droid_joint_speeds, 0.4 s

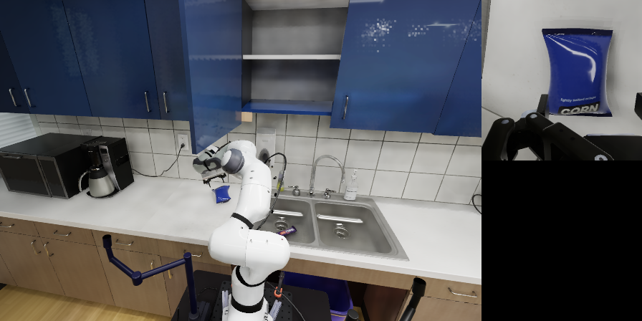R joints 1 55 44 -72 -59 116 28, 718 329 317, 28 -16 -95, -38 89 -27, 88. Camera -556 -90 1069, 90 18 -40, 20 -98 0

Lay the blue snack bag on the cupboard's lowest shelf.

[0.05, 0.05, 0.00, 0.12, 0.03, -0.04, -0.05, 0.00]
